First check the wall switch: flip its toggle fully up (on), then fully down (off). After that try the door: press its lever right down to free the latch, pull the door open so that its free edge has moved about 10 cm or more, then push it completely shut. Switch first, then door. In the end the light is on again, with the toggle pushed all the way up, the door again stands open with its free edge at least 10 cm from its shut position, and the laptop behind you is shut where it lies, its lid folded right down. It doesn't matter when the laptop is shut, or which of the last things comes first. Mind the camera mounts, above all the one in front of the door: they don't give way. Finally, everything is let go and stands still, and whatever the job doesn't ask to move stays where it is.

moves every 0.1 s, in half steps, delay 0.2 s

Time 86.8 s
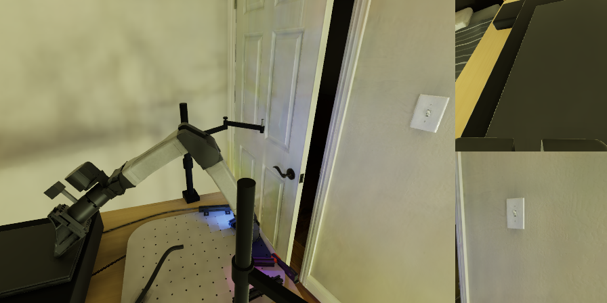C524 R389621353436546438450536579000

R523584514507508478500
R523584514507508478500
R523584514507508478500
R529556515507508478540
R533528517509508477540
R542488525510508479540
R543454544514514481540
R555438567521516489528
R563418576523514499517
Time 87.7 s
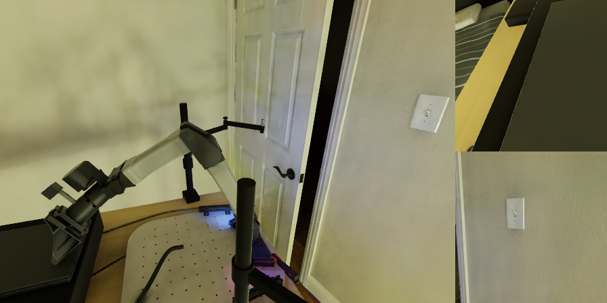C524 R393618350440549437450539577057

R566418576525512510500
R566432576528510513500
R571460576531510511500
R568482575530510506500
R551500560524508501500
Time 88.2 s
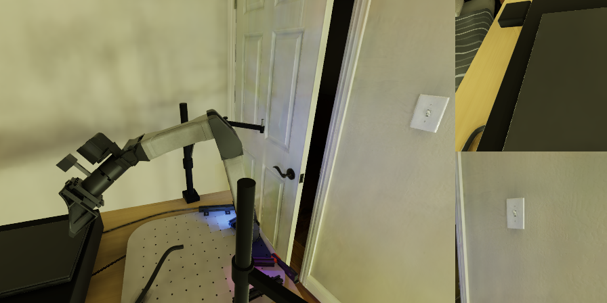C524 R404601361434552446451525584074

R544498557523508502500
R539494553521508503500
R544492553520508501500
R537490545516508502500
R532492541514508503500
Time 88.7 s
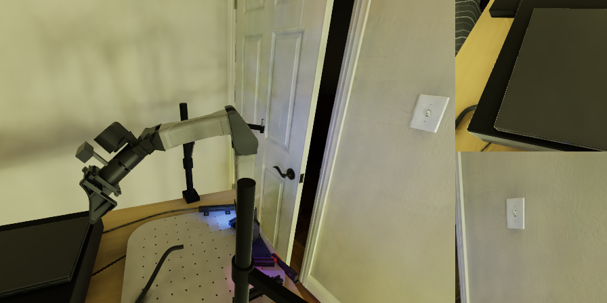C524 R412598367432556452451514586074

R528500539513508501500
R527504537512508500500
R525504534512508500500
R523502532510506501500
R522502531509506499500
